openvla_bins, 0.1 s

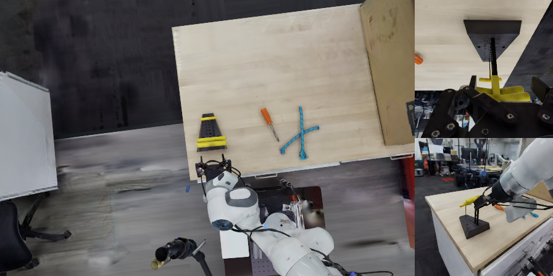R 20 80 1085, -9 -61 79, -99 10 -3, 89. Camera 1271, 0 -7 -100

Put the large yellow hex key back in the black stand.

128 131 124 128 128 128 255
